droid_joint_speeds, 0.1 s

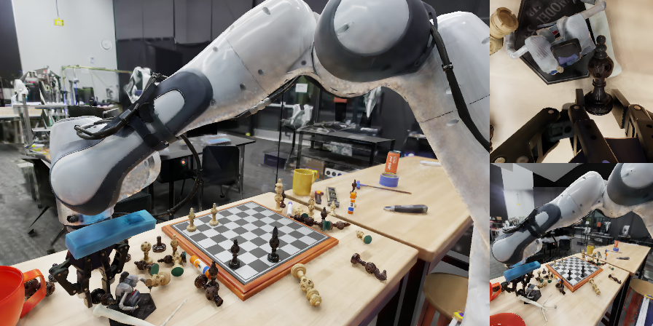R joints 20 33 15 -98 -8 128 29, 546 364 21, -7 -2 -100, -16 99 0, 28. Camera 28 472 416, 71 -66 -24, -67 -74 5

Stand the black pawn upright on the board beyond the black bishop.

[0.01, -0.24, 0.02, 0.05, 0.02, -0.15, 0.02, 0.99]
